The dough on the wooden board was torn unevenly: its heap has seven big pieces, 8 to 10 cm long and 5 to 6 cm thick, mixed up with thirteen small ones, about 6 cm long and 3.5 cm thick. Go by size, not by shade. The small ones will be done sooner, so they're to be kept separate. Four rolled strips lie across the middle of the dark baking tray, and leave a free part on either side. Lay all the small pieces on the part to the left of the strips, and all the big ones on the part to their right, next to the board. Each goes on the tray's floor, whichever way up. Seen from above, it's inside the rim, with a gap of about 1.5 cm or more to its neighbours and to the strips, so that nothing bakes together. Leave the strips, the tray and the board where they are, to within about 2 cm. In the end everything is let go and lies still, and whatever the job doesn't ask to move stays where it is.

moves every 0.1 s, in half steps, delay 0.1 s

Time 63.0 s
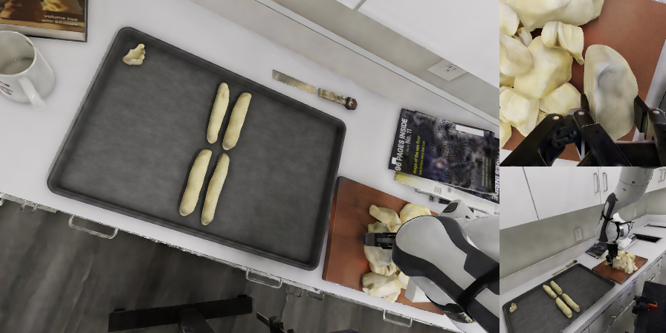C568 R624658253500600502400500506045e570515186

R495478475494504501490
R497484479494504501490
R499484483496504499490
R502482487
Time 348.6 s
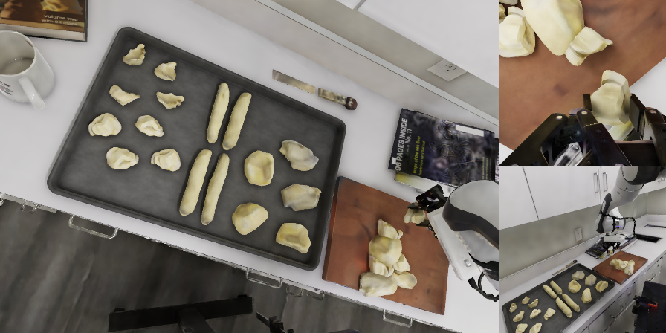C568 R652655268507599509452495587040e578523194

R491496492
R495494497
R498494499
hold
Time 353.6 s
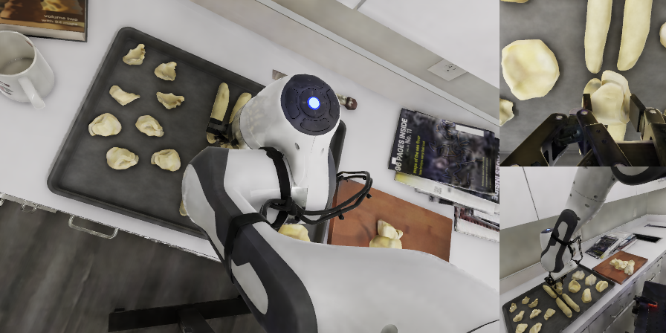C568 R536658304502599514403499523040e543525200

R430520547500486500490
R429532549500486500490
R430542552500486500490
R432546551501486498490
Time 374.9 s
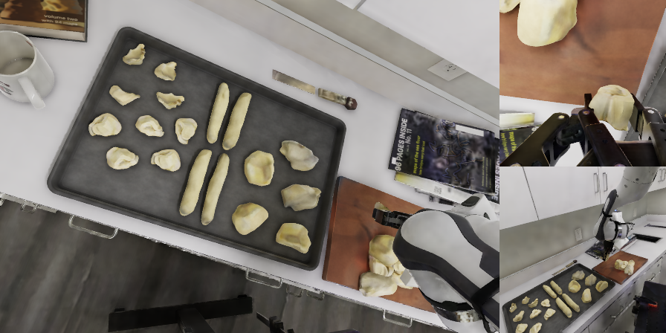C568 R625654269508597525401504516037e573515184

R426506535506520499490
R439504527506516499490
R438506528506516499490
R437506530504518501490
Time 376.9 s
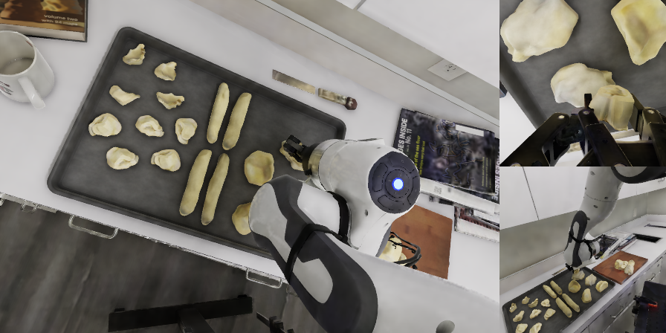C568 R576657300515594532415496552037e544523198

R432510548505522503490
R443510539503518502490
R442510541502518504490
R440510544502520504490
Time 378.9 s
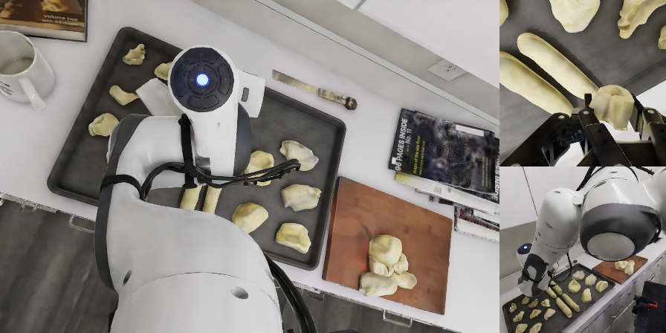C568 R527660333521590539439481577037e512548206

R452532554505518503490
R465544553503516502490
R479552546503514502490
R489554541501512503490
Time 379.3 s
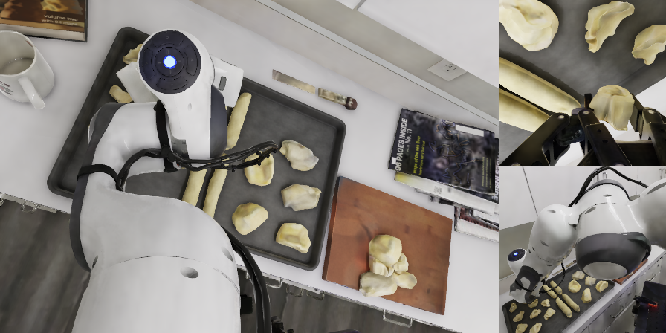C568 R520665339523589539444479580037e509557209

R498542532501510503490
R506536528499508504490
R507530522499506504490
R507526519498506506490
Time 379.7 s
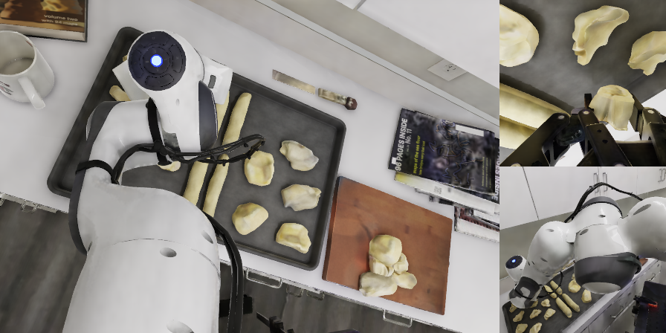C568 R520671343524588540445479581037e509564211

R504526515498506506490
R504524512498506506490
R501526510497506508490
R502526508497506508490
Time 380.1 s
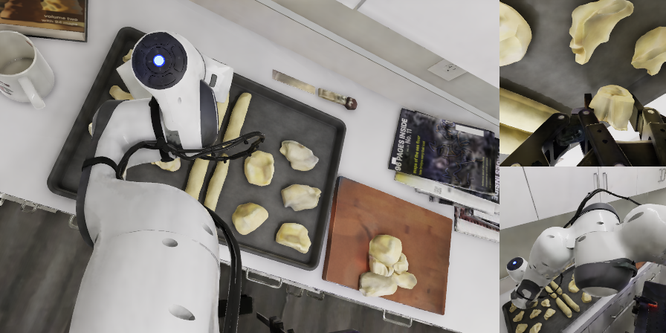C568 R522673345525588540445479581037e510567213

R500524507497504508490
R498518506497504508490
R498514503497504508490
R496510502497506508490
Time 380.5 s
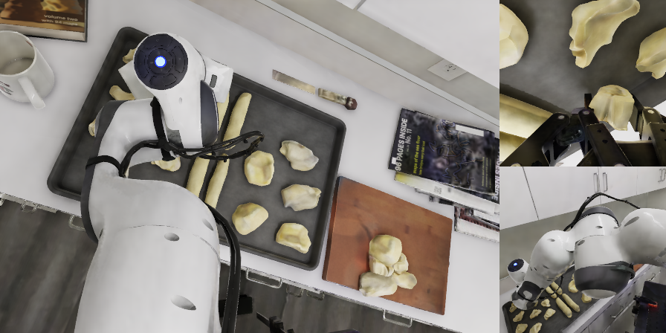C568 R522675346525588540445479581037e510569214

R497508501497506508490
R497508501497506508515
R497508501497506508515
R499506502498504506515
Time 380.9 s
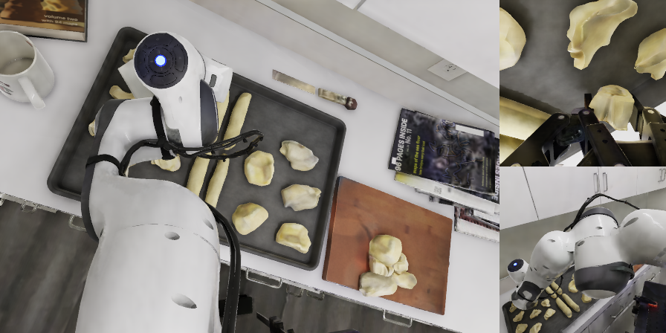C568 R522675346524589539446478581044e511569214

R500504500499502504509
hold
R498502499
R497502498
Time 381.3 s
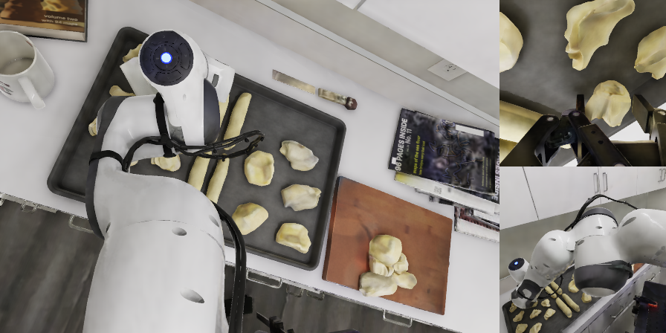C568 R522676346523589539448478582053e512570215

hold
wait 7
R497484493
R493472488
R492444473
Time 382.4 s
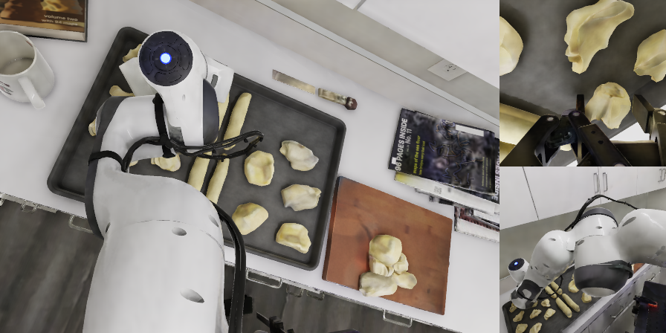C568 R521676346522589539447477582053e511568214

R490418457498498499500
R514416435497494498500
R539424416492488497500
R561438404491484496500
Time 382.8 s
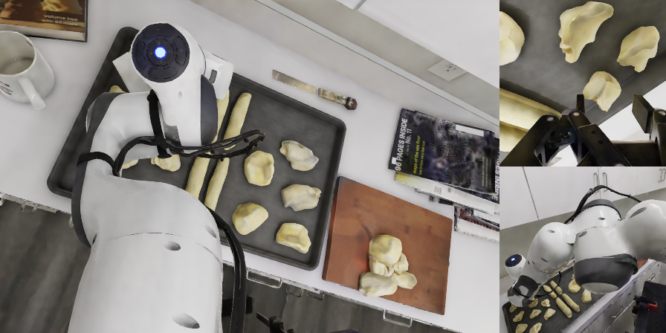C568 R520667343522589540446477581053e510562211

R557458418491488496500
R560472417491486496535
R561480416491482496535
R568486413491478496532
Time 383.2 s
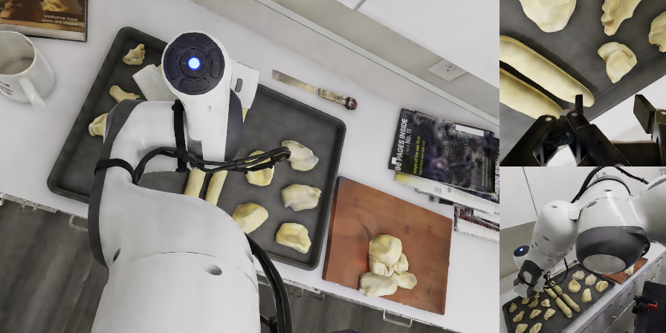C568 R530662335522590538441481579065e512551208

R555486424491480499522
R558486423493480500512
R561482423493478500500
R567482417491476499500
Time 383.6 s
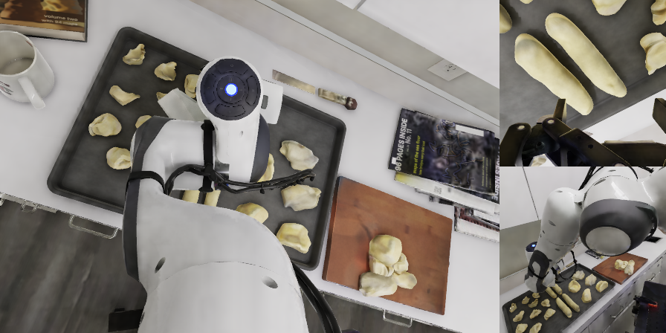C568 R540662327521591536435485574087e517544206

R552484429493480500500
R553482427493480500500
R554482426493478500500
R563484420493476500500
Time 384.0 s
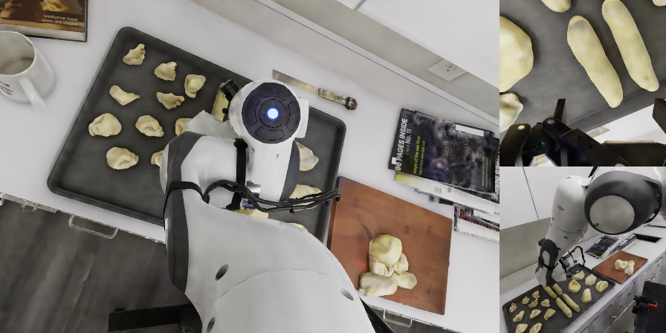C568 R550661320519592535429489569087e524537205

R551484431494478501500
R554482430494478501500
R555480428494476501500
R561480423493476500500
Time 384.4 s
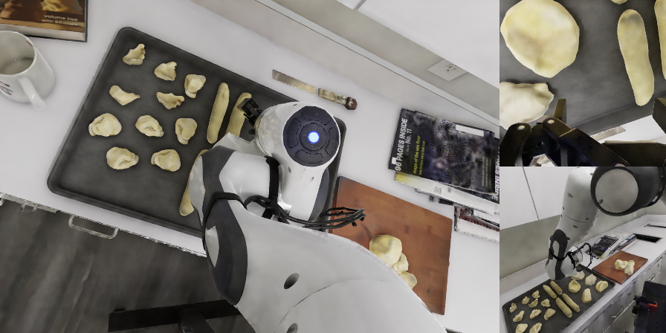C568 R560661312517593533423491563087e532531204

R550482432496480499500
R551480431496478499500
R552482429496476499500
R561484423496474499500
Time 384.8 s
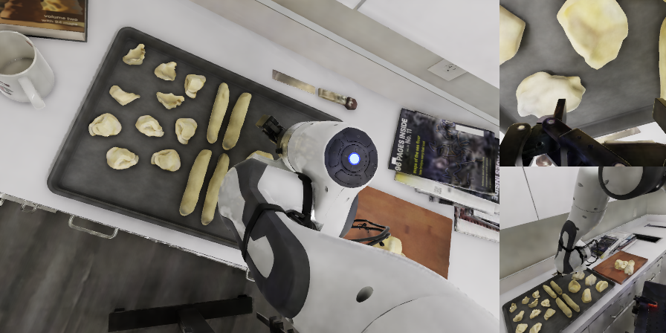C568 R571660304514594531417494556087e542526201

R552484433496478499500
R553482432496478499500
R554480430497478498500
R559482426497476498500
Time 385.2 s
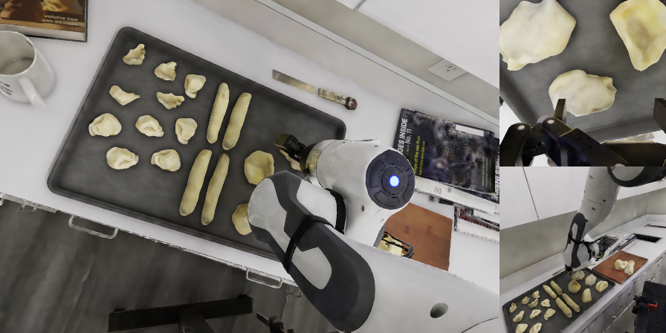C568 R580660297512595530414495550087e549523199

R548484436497478498500
R552482433497478498500
R553482432497476498500
R559484426497476498500
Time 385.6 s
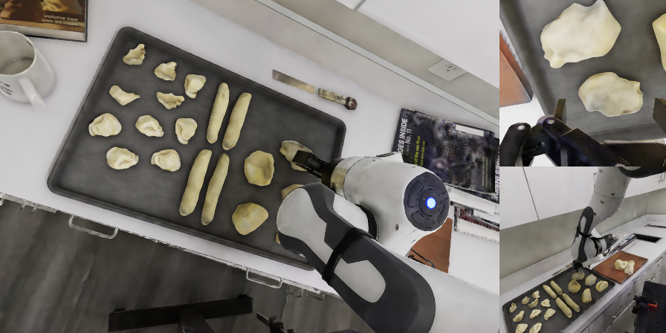C568 R589659290510595529410497542087e557520195

R548484436498480499500
R552484433498480499500
R552484433497478498500
R558484428497476498500
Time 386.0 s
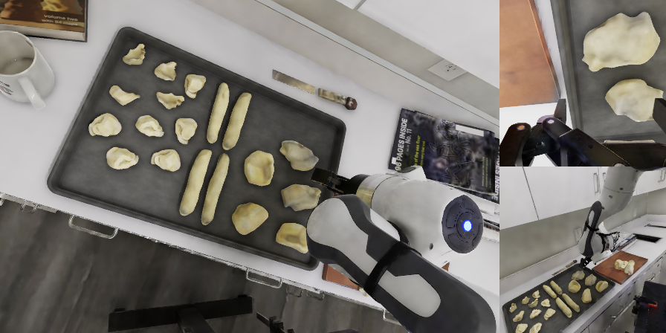C568 R599658283508596528406498534087e564518191

R545486436496480499500
R546486435496480499500
R547486430494478501500
R552486426494478501500
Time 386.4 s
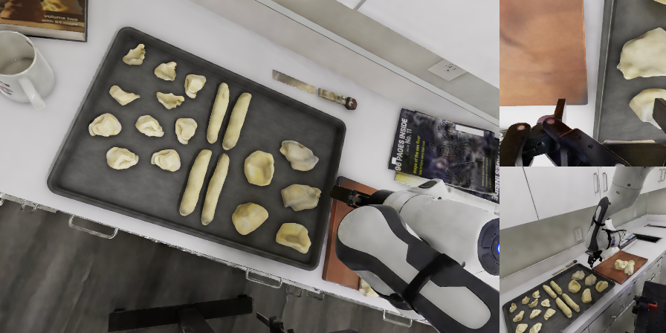C568 R609658275507596527403500526087e570516187

R542488434494482501500
R544486433494480501500
R544488433496478502500
R552488429496476502500
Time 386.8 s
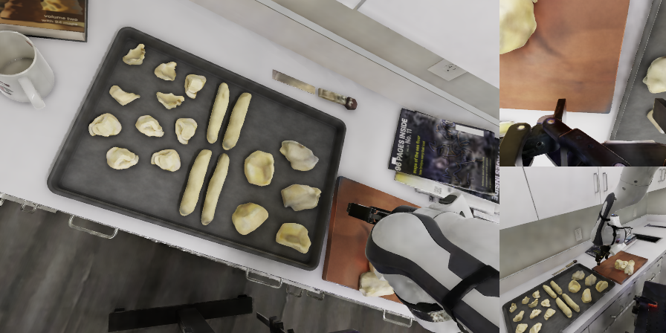C568 R619657268505597526402500517087e574515183

R541488438497480501500
R545488439496480499500
R545486439496478499500
R547486440496478502500
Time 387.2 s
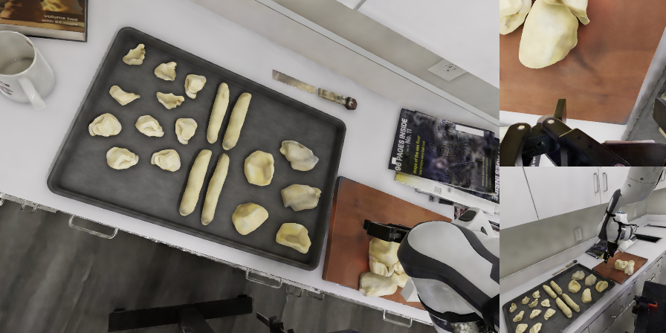C568 R629657260503597524400501508087e577514179

R543486447496482502500
R537486455498484503500
R530488465499484502500
R524490471499486502500
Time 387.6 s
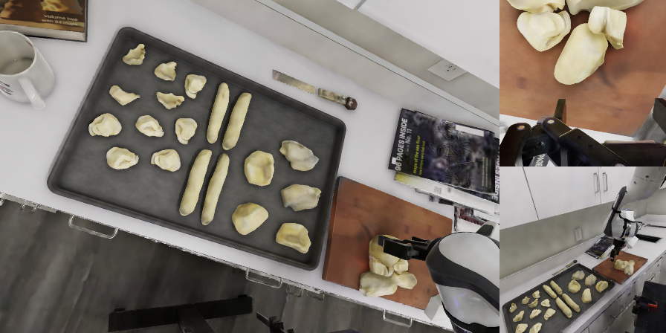C568 R637656252501597523400501501087e580514177

R520490473499488502500
R516492477499490502500
R512492479499492502500
R511492481499492502500
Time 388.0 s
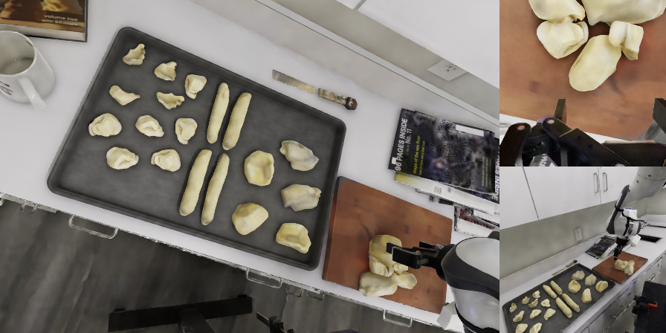C568 R640655250500597523400501497087e581514176

R511492481499492502500
R511494481499492502500
R509494482499494502500
R506494484
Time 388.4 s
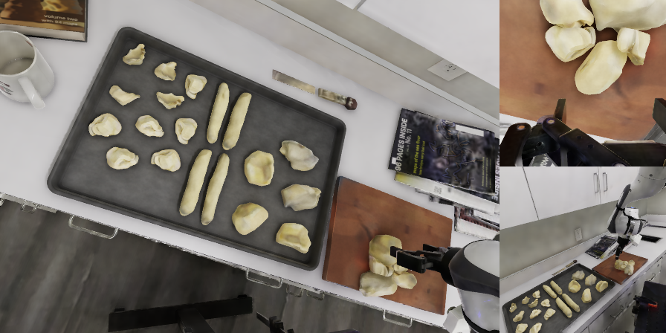C568 R642655248500597523400501495087e581514175

R501494488
R498496489
R497496491
R497496491
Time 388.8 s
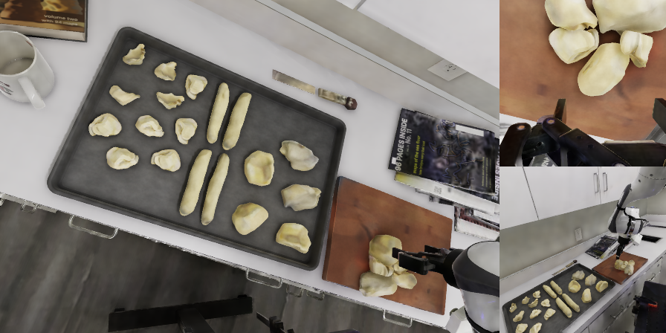C568 R643655248500597523400501494087e582514175

R497496491
R498494492
R497494493
R498494496
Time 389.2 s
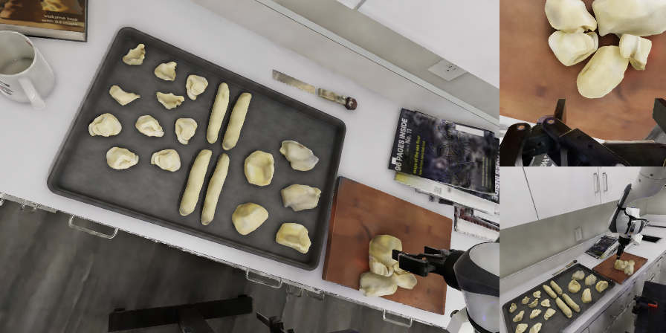C568 R643655247499597522400500493087e582514174

R497496498
hold
hold
R497502498
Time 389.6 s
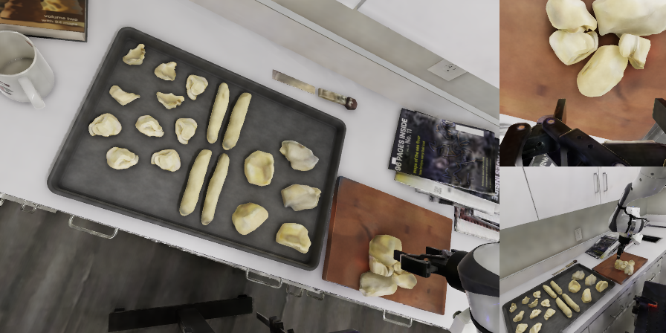C568 R643654247498597522400500493087e581513174

R497502498
R497502498
R497502498
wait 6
R502502501503512499481
R500506500504524501481
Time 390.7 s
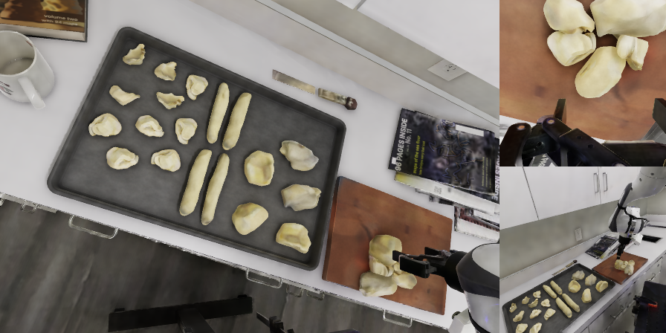C568 R642654247498597523400500494084e581513174

R500510500509536501483
R499512502511546502494
R498516503512550503500
R496518507512552503500
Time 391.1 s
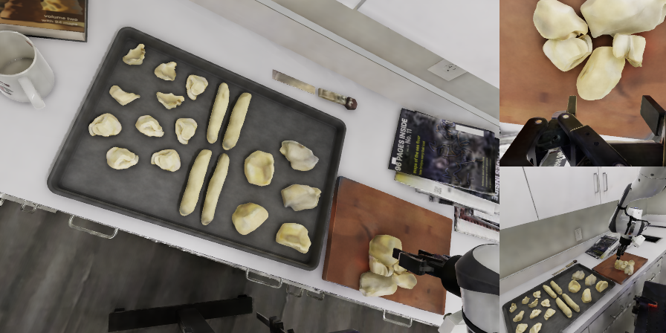C568 R642656246501596528401498512068e581513174

R497522508511550505500
R501526510511546505500
R506540513508540506500
R511554519507532504500
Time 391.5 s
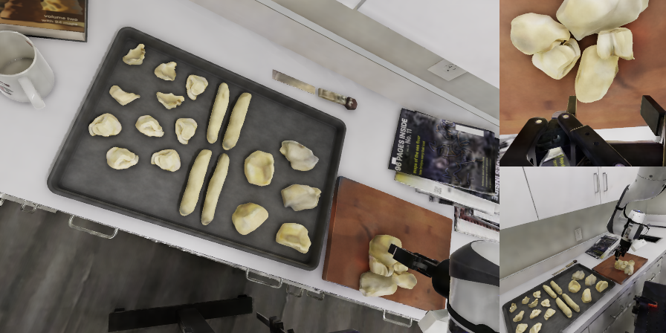C568 R640657247506594533406494534068e581514176

R515570524505522503500
R519578532503512502500
R523574537503506499500
R526570537
